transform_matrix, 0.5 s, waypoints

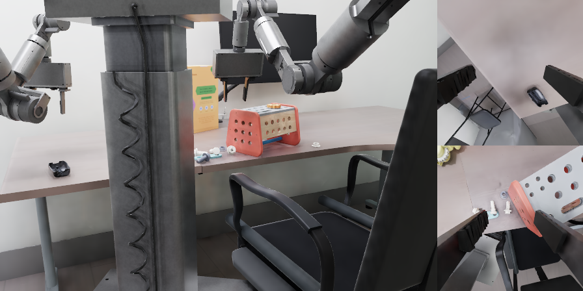R 514 -106 210, 27 11 -96, 40 -91 1, 63. L 411 549 170, -2 2 -100, 4 -100 -2, 96. Camera -810 -273 369, 96 16 -24, 17 -99 -1
right matrix: 0.875 0.403 0.267 0.514 0.388 -0.915 0.110 -0.106 0.289 0.007 -0.957 0.210; gripper: 0.063
left matrix: 0.999 0.040 -0.020 0.411 0.041 -0.999 0.022 0.549 -0.019 -0.023 -1.000 0.170; gripper: 0.096

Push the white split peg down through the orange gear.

right matrix: 0.806 0.508 0.304 0.465 0.476 -0.861 0.177 -0.051 0.352 0.002 -0.936 0.063
